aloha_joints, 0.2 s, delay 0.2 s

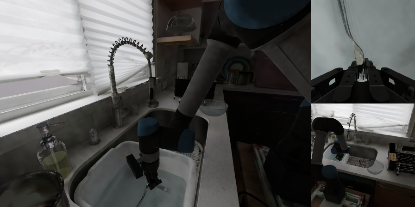R joints -171 -44 113 -159 -90 -49, 518 215 -142, 0 0 -100, 85 -53 0, 9. Camera 334 544 368, 40 -85 -35, -91 -42 -2
[-2.987, -0.767, 1.974, -2.774, -1.572, -0.856, 0.11]

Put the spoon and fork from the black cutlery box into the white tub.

[-2.992, -0.742, 1.972, -2.798, -1.571, -0.860, 0.00]
